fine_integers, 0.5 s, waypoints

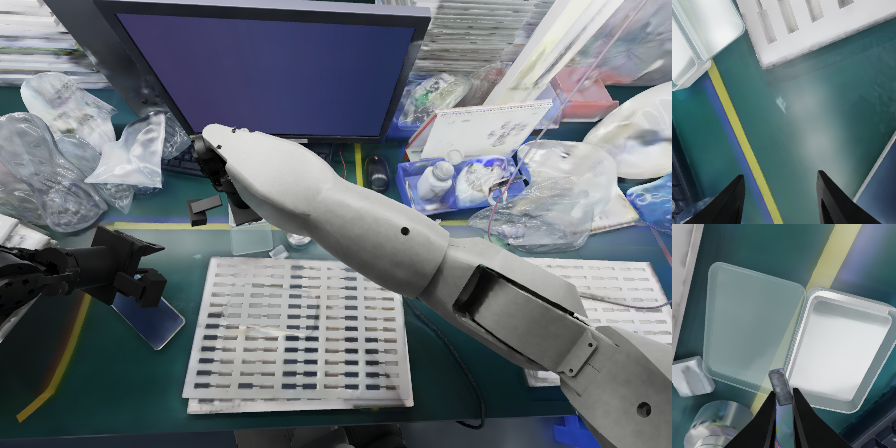R 538 -51 56, -2 0 -100, 100 4 -2, 10. L 498 142 91, 24 -36 -90, -66 62 -42, 43. Base. Camera 264 -91 597, 34 -19 -92, -36 -93 6
53798,-5065,5588,-21667,-22574,158,1033,49833,14207,9070,-11483,27538,-6618,4344,0,0,0

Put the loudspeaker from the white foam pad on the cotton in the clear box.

56041,-3904,5404,-21142,-22963,85,508,49840,14212,9072,-11490,27538,-6610,4332,0,0,0
